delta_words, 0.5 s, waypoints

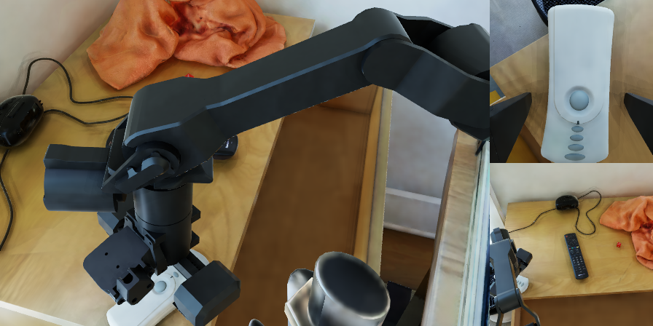R -95 483 249, -10 99 -11, -71 1 71, 86. Camera 503, 0 73 69, 100 0 0

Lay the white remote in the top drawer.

R right 1 tipaway 0 close 55
